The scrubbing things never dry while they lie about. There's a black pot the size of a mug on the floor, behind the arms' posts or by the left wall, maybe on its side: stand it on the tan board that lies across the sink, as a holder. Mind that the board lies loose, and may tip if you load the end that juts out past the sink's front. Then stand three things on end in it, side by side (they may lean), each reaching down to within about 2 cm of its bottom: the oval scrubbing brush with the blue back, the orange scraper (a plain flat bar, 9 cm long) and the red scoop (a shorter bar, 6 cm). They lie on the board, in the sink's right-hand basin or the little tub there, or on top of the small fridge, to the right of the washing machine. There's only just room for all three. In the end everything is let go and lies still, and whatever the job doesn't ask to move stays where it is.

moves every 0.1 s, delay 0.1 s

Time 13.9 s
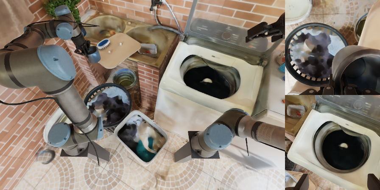C561 R601598364501588547600500499088 L404693446509600497554497584012

L558494550505513502490
L558500550504513502490
L560509548503512502490
L560514545502512503490
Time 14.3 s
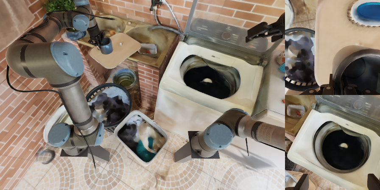C561 R601598364501588547600500499088 L426692465506600502568495573012

L556519538501510502490
L551520532501509502490
L538516521501506501490
L527511514501504501490
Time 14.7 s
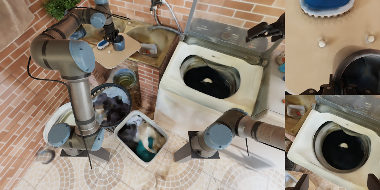C561 R601598364501588547600500499088 L446700477504600502576496565012

L512505507
L505502503
hold
hold
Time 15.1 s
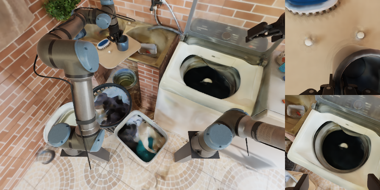C561 R601598364501588547600500499088 L448701478503600503577496564012

hold
L499505501506500505490
L499510501511500510490
L499513500516499514490
L499511499517498514490
L499510498514498511490
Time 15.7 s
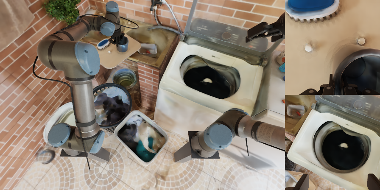C561 R601598364501588547600500499088 L447706478487597522577496564012

L499508498510499508490
L500509498504500504490
L501510497502500502490
L501508498
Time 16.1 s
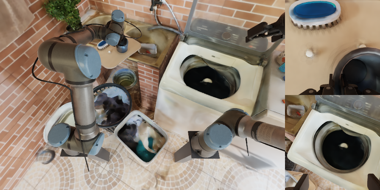C561 R601598364501588547600500499088 L447707479482594529576495564012

L501508498
L501505498
L501504498
L501504498
